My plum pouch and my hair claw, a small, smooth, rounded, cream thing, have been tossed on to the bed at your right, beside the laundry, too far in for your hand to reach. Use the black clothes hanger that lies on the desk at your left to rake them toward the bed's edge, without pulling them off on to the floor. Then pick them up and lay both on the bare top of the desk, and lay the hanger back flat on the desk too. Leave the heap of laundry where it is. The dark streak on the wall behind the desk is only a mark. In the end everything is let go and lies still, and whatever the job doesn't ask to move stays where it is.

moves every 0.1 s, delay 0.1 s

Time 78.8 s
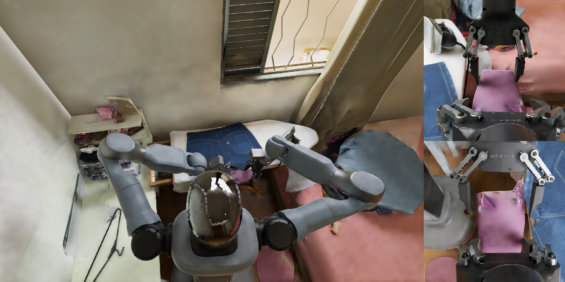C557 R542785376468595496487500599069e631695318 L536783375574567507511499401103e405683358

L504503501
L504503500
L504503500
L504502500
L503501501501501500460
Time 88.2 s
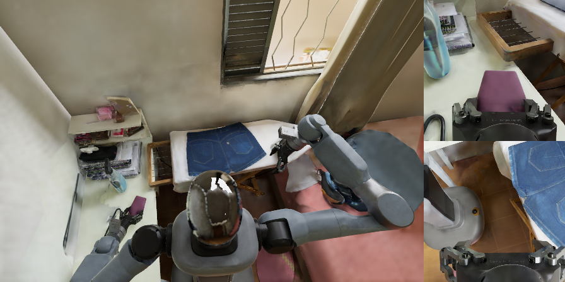C557 R565745372468595496511508599103e633682297 L392825350516561577598499480073e382718224

L499516500
L499509500500500500531
L498504500500500500531
L499502499500500501527
L500501500499500500510
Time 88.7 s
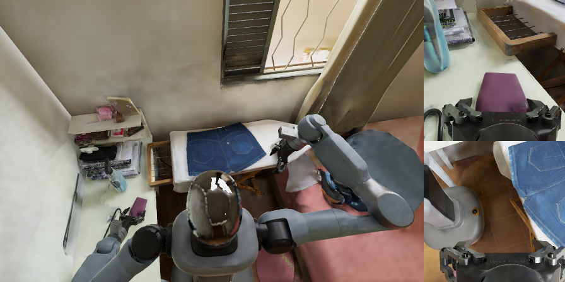C557 R565745372468595496511508599103e633682297 L391830350516561578598500480097e381721225

hold
hold
L501502499
L501501499
L500491496
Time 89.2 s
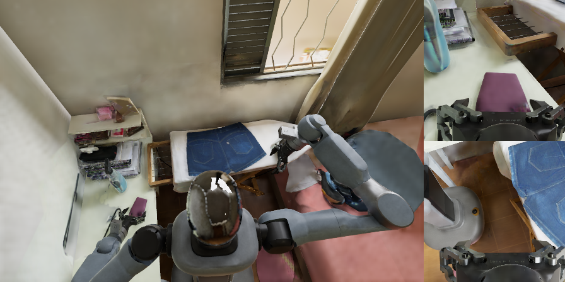C557 R565745372468595496511508599103e633682297 L391830350516561577598500480103e382720225

L498480493
L504468491500503500500
L511459490500506500500
L521458495501510500500
L529461500500512500500
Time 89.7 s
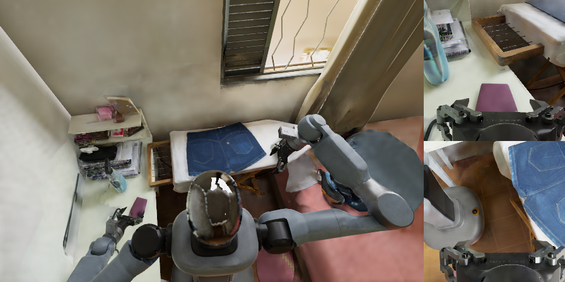C557 R565745372468595496511508599103e633682297 L394816347521561576597500474103e384711221

L531463502500513500500
L532462502501514500500
L530463501500514500500
L531462501500514500500
L518477502500508500500e506500494
